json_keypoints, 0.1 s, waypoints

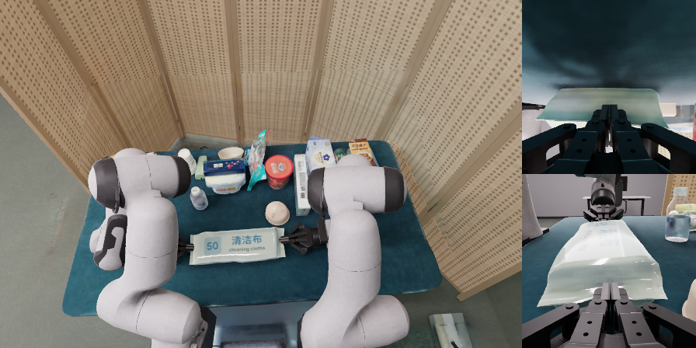R 308 -94 40, -10 98 -16, 100 10 -1, 1. L 259 260 36, 12 -92 -38, 99 13 1, 1. Camera -93 -32 1136, 53 4 -84, 6 -100 0
{"right": {"points": [320.1, -211.6, 59.7, 297.6, -94.9, 40.2, 318.9, -92.8, 40.0]}, "left": {"points": [244.1, 370.0, 81.2, 269.1, 261.3, 35.7, 248.0, 258.6, 35.5]}}

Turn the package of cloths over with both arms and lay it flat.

{"right": {"points": [317.4, -221.0, 49.5, 295.0, -104.2, 30.6, 314.9, -102.1, 30.6]}, "left": {"points": [251.5, 386.7, 82.5, 273.5, 278.0, 35.6, 253.3, 275.8, 35.6]}}
